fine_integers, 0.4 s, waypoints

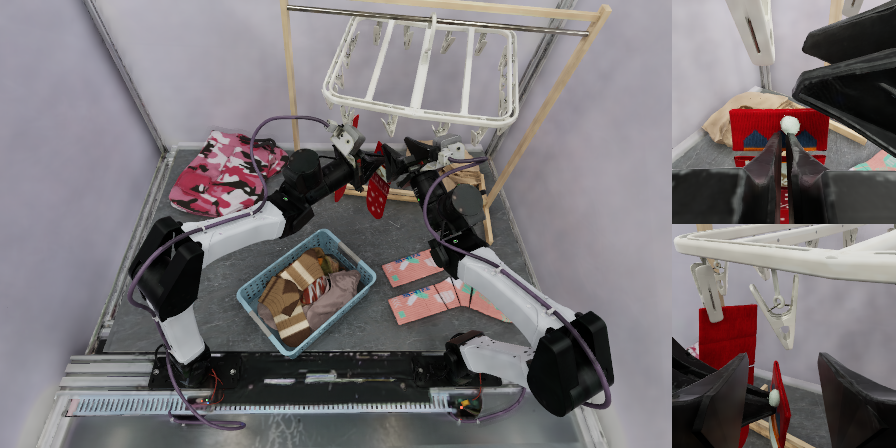R 358 -144 388, 85 37 38, 40 -91 0, 49. L 371 -115 337, 52 -83 18, -85 -53 -1, 2. Camera -193 1 891, 57 -2 -82, -1 -100 2
35835,-14390,38835,-15456,-3268,-23079,4929,37121,-11480,33681,14309,-8045,17347,228

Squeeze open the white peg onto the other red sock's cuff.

35839,-14386,38810,-15469,-3271,-23072,5048,38043,-11101,34956,13814,-7766,17312,0
